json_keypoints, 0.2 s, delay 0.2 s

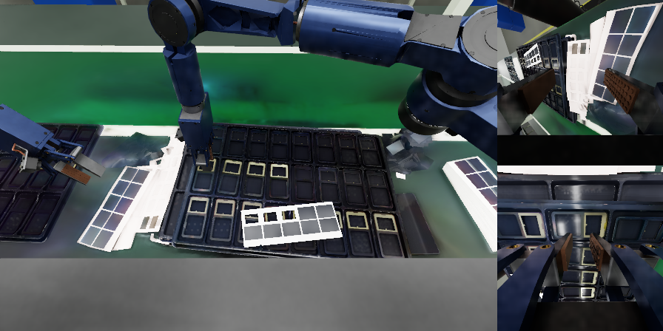R 351 108 92, -1 1 -100, 100 -8 -1, 24. L 281 339 142, -14 -59 -79, 8 79 -61, 64. Base. Head 0 57. Camera 22 2 576, 55 1 -84, 0 -100 -1
{"right": {"points": [351.9, 106.4, 212.1, 328.8, 109.2, 92.3, 373.0, 105.8, 91.9]}, "left": {"points": [297.3, 410.3, 236.7, 284.4, 372.4, 116.0, 277.5, 305.7, 167.2]}, "base": [0.0, 0.0, 0.000], "head": [-0.001, 0.999]}

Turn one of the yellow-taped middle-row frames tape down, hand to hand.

{"right": {"points": [352.1, 109.1, 203.5, 328.2, 111.8, 83.7, 373.6, 108.2, 83.3]}, "left": {"points": [296.6, 409.3, 225.6, 283.4, 369.4, 105.3, 280.1, 302.2, 158.5]}, "base": [0.0, -0.1, 0.000], "head": [0.000, 0.998]}
